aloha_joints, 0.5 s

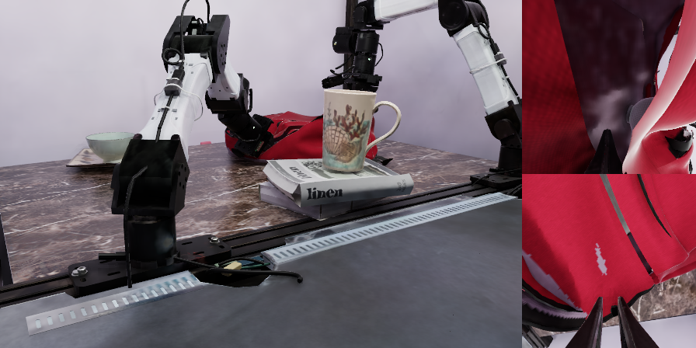R joints 13 119 111 -79 -7 -67, 403 -311 126, 1 14 -99, 97 -24 -2, 21. L joints -40 145 110 -7 26 -59, 449 -63 27, 24 -77 -60, 2 -61 79, 0. Camera -552 563 269, 83 -49 -25, -51 -86 -1
[-0.692, 2.535, 1.927, -0.118, 0.451, -1.031, 0.00, 0.219, 2.085, 1.936, -1.378, -0.122, -1.163, 0.23]

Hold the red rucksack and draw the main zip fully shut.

[-0.686, 2.544, 1.922, -0.147, 0.429, -1.038, 0.00, 0.213, 2.067, 1.935, -1.382, -0.067, -1.112, 0.24]
